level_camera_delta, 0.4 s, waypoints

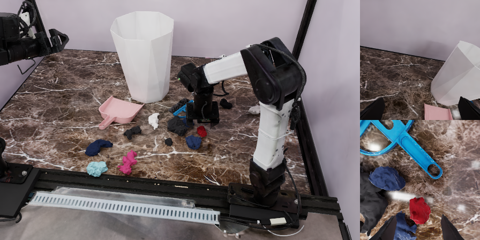R 72 724 733, 2 98 19, 100 -3 4, 59. L -408 487 878, 35 31 88, 90 -35 -24, 95. Camera 767, 0 69 72, 100 0 0

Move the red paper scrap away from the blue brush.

R500518499496498503499 L500500500
